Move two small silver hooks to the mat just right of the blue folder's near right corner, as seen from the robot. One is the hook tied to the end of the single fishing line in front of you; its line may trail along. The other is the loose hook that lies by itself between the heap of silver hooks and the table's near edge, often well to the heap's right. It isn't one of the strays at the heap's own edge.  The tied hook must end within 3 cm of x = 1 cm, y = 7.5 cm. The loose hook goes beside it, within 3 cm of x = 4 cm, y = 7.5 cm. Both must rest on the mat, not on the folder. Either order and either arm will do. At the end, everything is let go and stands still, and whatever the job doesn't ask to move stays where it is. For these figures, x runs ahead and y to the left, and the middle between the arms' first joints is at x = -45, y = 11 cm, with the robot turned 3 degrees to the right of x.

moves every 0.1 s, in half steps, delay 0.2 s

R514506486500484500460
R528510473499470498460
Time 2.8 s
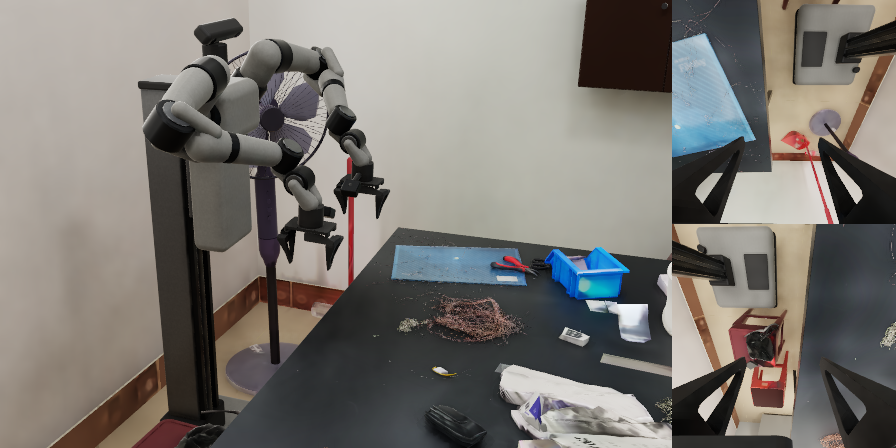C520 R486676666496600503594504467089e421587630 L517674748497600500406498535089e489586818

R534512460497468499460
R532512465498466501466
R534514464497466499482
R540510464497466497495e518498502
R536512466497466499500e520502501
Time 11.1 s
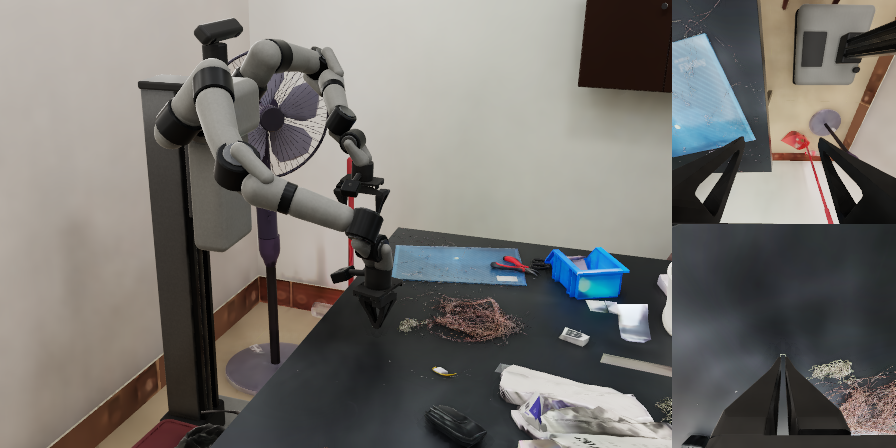C520 R523697634500600501557499582005e451609638 L517674748497600500406498535089e489586818

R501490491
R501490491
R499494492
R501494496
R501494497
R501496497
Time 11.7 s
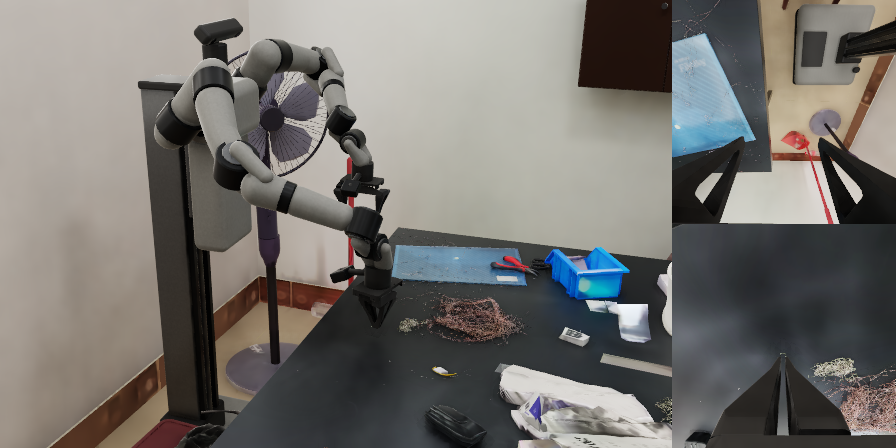C520 R522697633499600501557500582004e451608638 L517674748497600500406498535089e489586818

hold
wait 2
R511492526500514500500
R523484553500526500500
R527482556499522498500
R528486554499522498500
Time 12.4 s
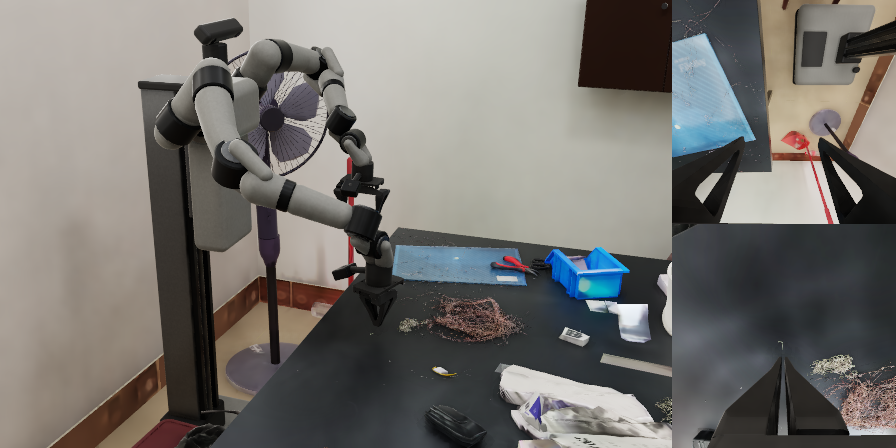C520 R524696638499600500564501576004e450607638 L517674748497600500406498535089e489586818

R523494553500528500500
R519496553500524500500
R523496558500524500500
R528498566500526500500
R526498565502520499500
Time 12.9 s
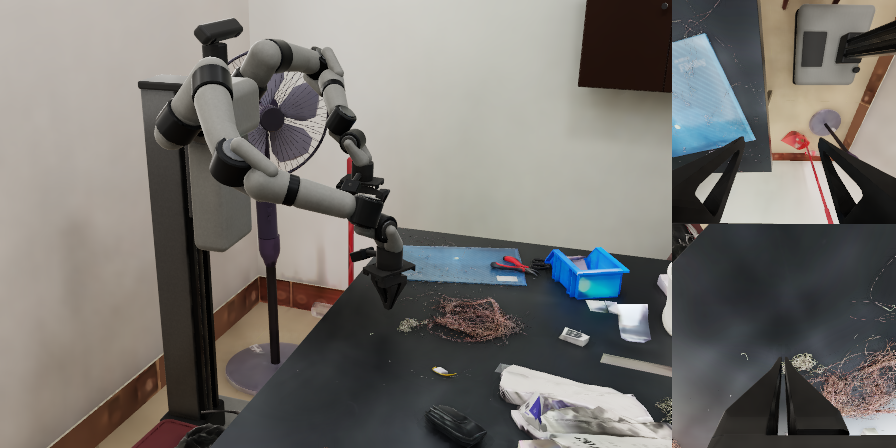C520 R530693650499600499581501559004e450607639 L517674748497600500406498535089e489586818

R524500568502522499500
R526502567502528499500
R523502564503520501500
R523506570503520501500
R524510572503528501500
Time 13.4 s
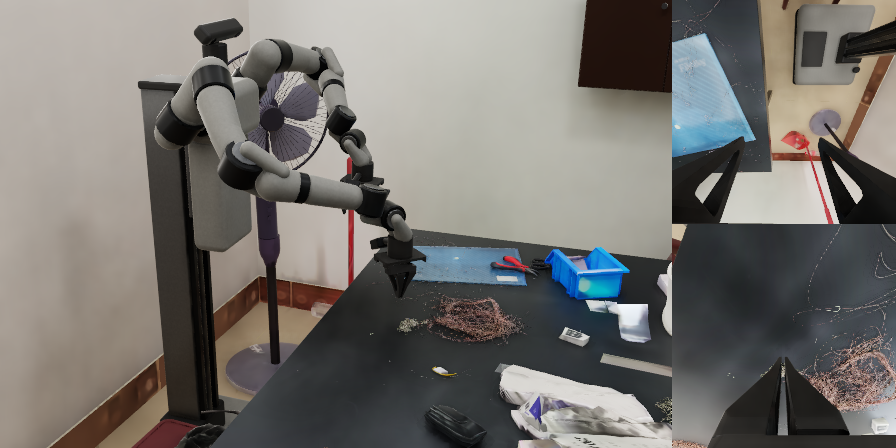C520 R538692665500600499592500540004e455610642 L517674748497600500406498535089e489586818

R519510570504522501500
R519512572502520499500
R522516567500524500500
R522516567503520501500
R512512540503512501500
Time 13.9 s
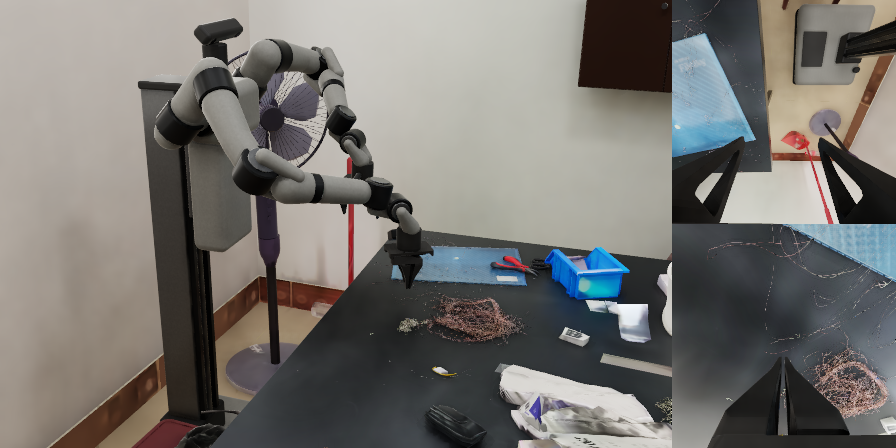C520 R544694680500600499599500517004e461615649 L517674748497600500406498535089e489586818

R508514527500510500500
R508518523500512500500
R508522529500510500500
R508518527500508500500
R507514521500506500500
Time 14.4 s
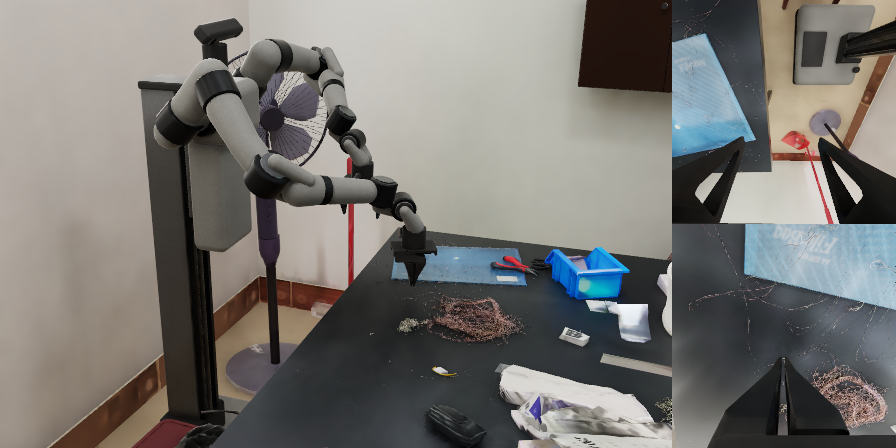C520 R546697687500600500600500506004e466619655 L517674748497600500406498535089e489586818

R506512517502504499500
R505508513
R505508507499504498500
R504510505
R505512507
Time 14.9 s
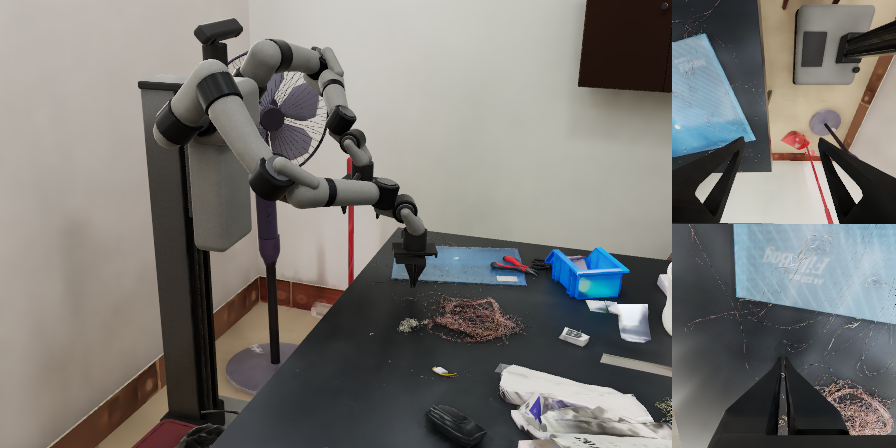C520 R547699690499600500600501502004e467621659 L517674748497600500406498535089e489586818

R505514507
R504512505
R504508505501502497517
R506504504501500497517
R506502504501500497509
